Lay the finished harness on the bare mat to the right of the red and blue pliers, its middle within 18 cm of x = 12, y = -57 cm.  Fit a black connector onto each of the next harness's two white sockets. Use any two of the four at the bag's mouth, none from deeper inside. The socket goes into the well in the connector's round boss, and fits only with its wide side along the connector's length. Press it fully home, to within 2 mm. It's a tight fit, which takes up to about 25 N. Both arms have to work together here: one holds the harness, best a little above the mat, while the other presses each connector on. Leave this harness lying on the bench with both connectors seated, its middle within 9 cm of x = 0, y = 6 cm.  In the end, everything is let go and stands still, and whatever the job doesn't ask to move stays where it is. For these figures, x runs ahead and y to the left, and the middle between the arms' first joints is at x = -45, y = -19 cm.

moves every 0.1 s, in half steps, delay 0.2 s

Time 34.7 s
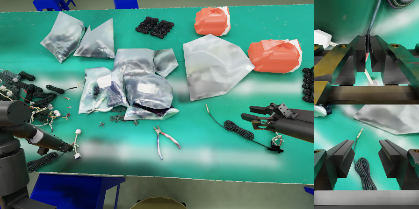C560 R576624310460570559581496559035e604618215 L390659289501600500413500549006e403612234

L531424508
L535424508
L535424508
L520458505
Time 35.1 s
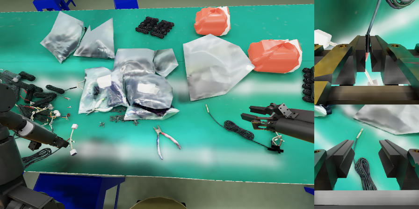C560 R576624310460570559581496559035e604618215 L394643291501600501413500550006e406605241

L506490502e514490503
Le512496499
hold
hold
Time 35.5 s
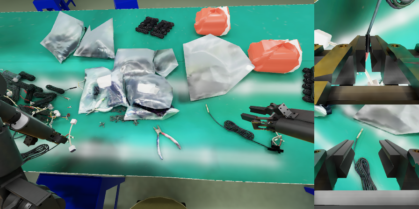C560 R576624310460570559581496559035e604618215 L397635292500600501413500550006e409600245

hold
L500498502500502500495e500498502
L504498508500508500495e498498502
L511496513502516500495e498496504
L517494519504526498495e496496504
L523494525504534498495e494494506
